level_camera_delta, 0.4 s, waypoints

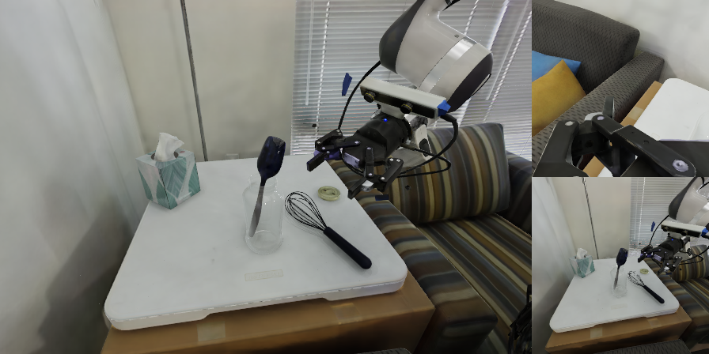R 99 223 372, -77 30 -55, -61 -13 78, 87. Camera 434, -1 50 87, 100 2 0

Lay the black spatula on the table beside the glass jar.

R483495529470540508501
